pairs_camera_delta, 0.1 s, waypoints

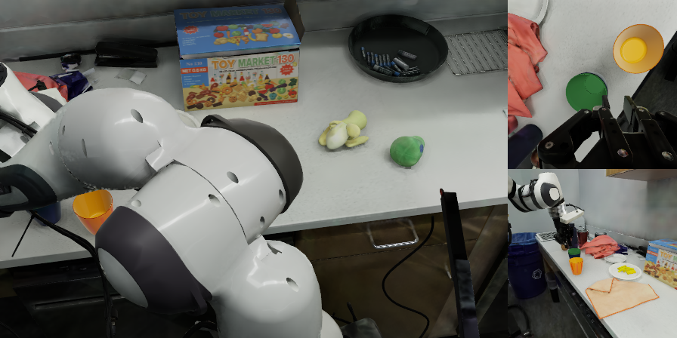R -395 39 1111, -6 48 88, 55 75 -37, 26. Camera 1015, 0 -65 -76

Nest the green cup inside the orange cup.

position x=-17 y=-4 z=+8 rotation rx=-3.9 ry=+1.4 rz=+2.6 grip=+1
